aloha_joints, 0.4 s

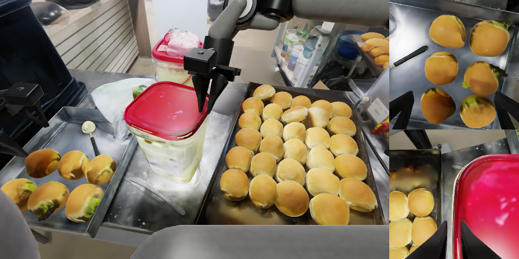R joints -84 33 -68 -96 25 -15 -92, 383 40 241, -44 18 -88, 39 92 0, 14. L joints -79 94 -81 -89 23 -19 -76, 353 425 181, 0 -34 -94, -100 -4 1, 87. Torso joints 710. Base. Camera 65 61 500, 70 0 -71, 0 -100 0
[-1.385, 1.633, -1.421, -1.558, 0.401, -0.323, -1.327, 0.97, -1.464, 0.582, -1.195, -1.678, 0.440, -0.255, -1.607, 0.16, 0.710, 0.000, 0.000, 0.000]

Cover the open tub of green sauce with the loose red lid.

[-1.385, 1.633, -1.421, -1.558, 0.401, -0.323, -1.327, 0.98, -1.563, 0.672, -1.209, -1.665, 0.545, -0.337, -1.657, 0.41, 0.710, 0.000, 0.000, 0.000]
